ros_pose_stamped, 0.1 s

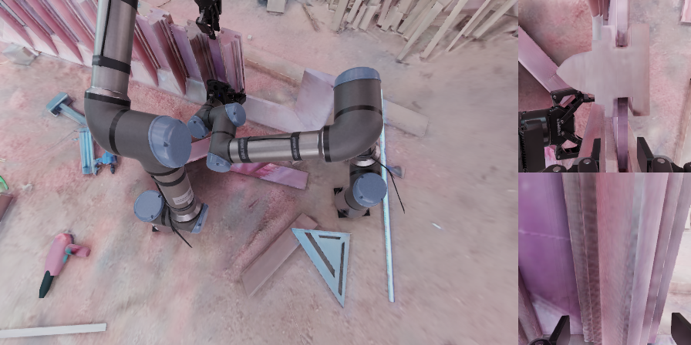R 465 78 255, 83 -38 -42, -41 -91 1, 88. L 507 115 488, 0 -2 -100, 91 -41 1, 36. Camera -217 13 1112, 33 -2 -94, -7 -100 -1
right_pose: {position: {x: 0.4650, y: 0.0780, z: 0.2547}, orientation: {x: 0.824, y: -0.176, z: 0.527, w: 0.116}}
right_gripper: {position: 0.0876}
left_pose: {position: {x: 0.5072, y: 0.1149, z: 0.4884}, orientation: {x: 0.840, y: 0.542, z: -0.003, w: 0.009}}
left_gripper: {position: 0.0358}

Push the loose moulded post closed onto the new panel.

right_pose: {position: {x: 0.4294, y: 0.0949, z: 0.2964}, orientation: {x: 0.824, y: -0.177, z: 0.526, w: 0.114}}
left_pose: {position: {x: 0.4642, y: 0.0974, z: 0.5515}, orientation: {x: 0.838, y: 0.540, z: 0.040, w: 0.067}}
left_gripper: {position: 0.0355}
